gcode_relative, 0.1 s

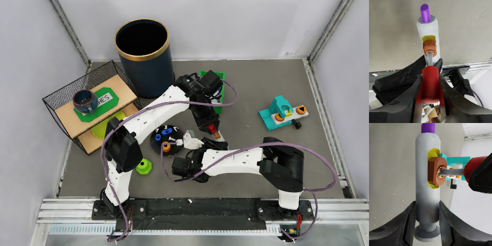R 216 -80 113, 86 -30 -41, 24 -46 85, 32. L 252 -44 182, 8 -31 -95, 28 -91 32, 22. Camera -157 31 965, 48 3 -87, 1 -100 -3

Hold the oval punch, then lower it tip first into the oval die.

T1 G91 G1 X0.0 Y0.1 Z-0.6 A0.0 B0.0 C0.0 S0.0
T2 G91 G1 X0.9 Y0.6 Z0.0 A-0.5 B3.3 C9.6 S0.0
